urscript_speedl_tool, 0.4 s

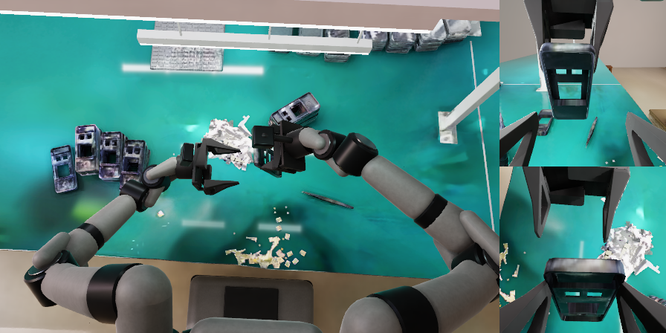R 41 943 328, -64 77 1, -3 -4 100, 54. L -28 984 315, 99 -16 -4, -4 0 -100, 75. Camera 1169, 1 95 31, 100 -1 0

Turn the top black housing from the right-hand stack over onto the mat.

speedl(in_tool([0.014, -0.015, -0.001, -0.02, 0.13, 0.08]), a=5) # right
rq_move(130) # right
speedl(in_tool([0.001, -0.004, 0.011, -0.01, 0.15, -0.01]), a=5) # left
rq_move(42) # left
